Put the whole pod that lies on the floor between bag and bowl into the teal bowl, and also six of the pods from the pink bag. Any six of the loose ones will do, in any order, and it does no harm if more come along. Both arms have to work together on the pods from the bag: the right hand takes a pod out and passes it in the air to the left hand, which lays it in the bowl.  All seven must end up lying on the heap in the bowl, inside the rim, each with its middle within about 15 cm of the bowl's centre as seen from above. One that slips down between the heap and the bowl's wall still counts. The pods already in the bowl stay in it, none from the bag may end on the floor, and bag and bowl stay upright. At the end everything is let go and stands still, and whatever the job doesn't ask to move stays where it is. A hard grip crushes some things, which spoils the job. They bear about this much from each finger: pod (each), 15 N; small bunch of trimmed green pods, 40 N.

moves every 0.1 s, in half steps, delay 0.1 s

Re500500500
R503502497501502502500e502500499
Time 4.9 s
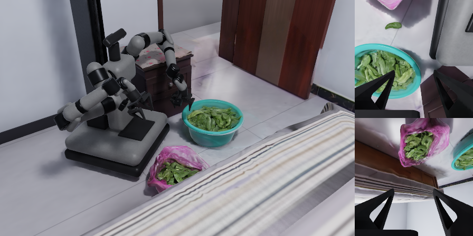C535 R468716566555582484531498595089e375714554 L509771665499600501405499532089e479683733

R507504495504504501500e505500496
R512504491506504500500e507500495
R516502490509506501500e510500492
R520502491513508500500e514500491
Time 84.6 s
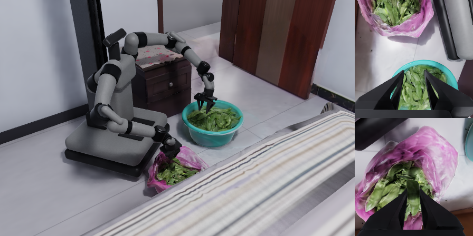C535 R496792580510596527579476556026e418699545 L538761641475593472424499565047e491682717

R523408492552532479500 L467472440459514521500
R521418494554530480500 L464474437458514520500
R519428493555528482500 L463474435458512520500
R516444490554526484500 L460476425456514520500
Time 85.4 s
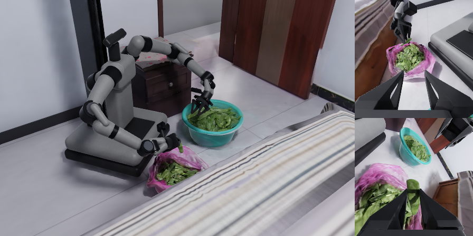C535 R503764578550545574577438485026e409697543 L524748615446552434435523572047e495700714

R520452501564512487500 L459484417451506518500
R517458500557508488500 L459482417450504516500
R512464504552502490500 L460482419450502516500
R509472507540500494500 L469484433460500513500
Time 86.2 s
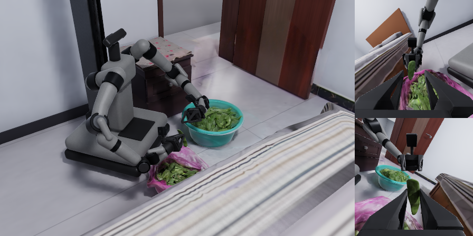C535 R508752577562491578567453442026e413713545 L511743591436506423433545559047e494724699

R501492502
R499492503
R499492504
R501494502
R500496500
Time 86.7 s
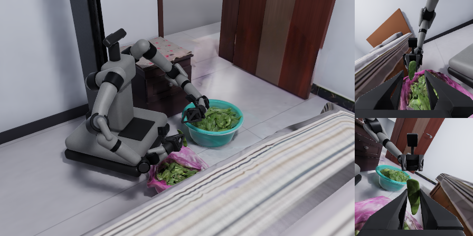C535 R508752577561491579567453443026e413713545 L511743591437505423433546558047e494724699

hold
hold
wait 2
L492504484500496487500
L485508469500494477500
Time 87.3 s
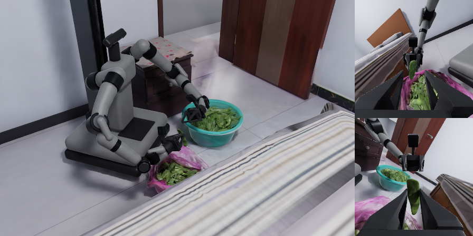C535 R508752577560491579567453443026e413713545 L512744591438506422432547557047e494724699

L474506458499496473500
L468504452499496473500
L466504455500500483500
L469504462502502493500
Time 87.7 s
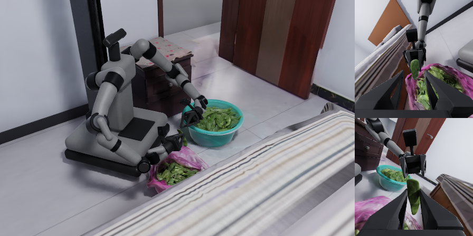C535 R508752577560491579567453443026e413713545 L509746583444516419439559554047e495724697

L475504467
L474508469
L477504472
L479504478
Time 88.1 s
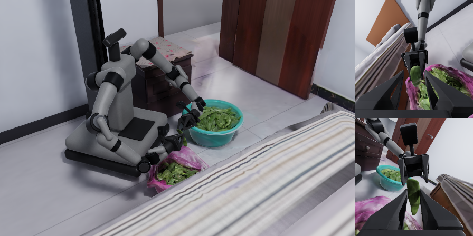C535 R508752577560491579567453443026e413713545 L505746577444518419441560554047e495724694

L484504487500500500496
L489506493
L492504496501502502495
L493502498501502502495
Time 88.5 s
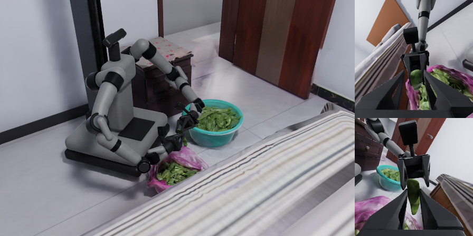C535 R508752577560491579567453443026e413713545 L504747575445518419441560553043e495725693

L492502496501502502495
L493502498500502500495
L494502500500502500495
L496502499501502502495
